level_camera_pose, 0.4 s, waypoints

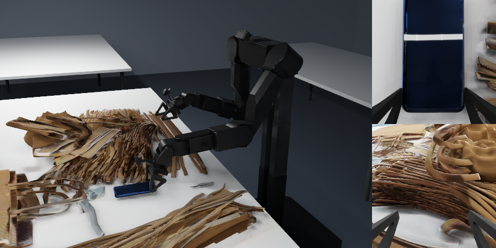R -130 681 1981, -81 46 -36, -36 8 93, 99. L -146 811 1497, -41 90 -12, -26 1 96, 82. Camera 839, 0 34 94, 100 0 0
R468670745419546464464508593099 L463703624459590488474501596082

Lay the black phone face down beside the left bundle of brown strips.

R475664724442549435457550575099 L474685630440579513469462587041
